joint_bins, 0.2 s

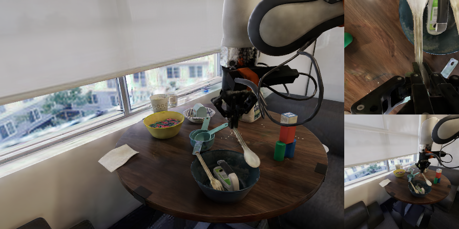R joints 30 2 -16 -105 -4 111 48, 576 126 156, 9 -5 -99, 53 85 0, 9. Camera 292 604 423, 69 -61 -39, -69 -72 -9

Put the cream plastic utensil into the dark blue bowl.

127 133 128 126 129 135 127 0
